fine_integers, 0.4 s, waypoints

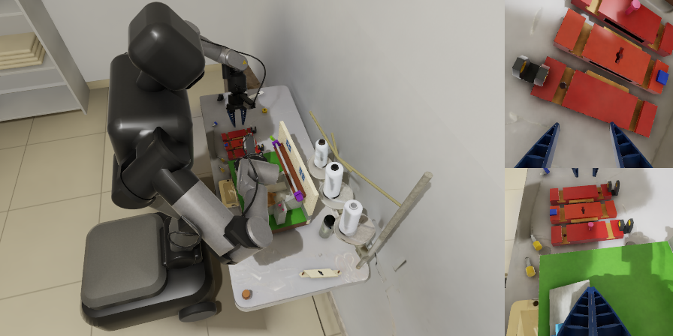R 272 44 124, 5 70 -71, 100 -5 2, 0. L 287 351 42, -7 -51 -86, -86 -40 31, 47. Camera 115 -677 1085, 14 58 -80, 97 -23 0
27168,4397,12380,-18179,-17349,-7655,0,28737,35099,4162,22663,-13276,2828,4745

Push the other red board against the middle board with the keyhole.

26637,14414,8043,-17688,-17535,-7464,0,27337,36368,3073,19224,-16371,6274,4642
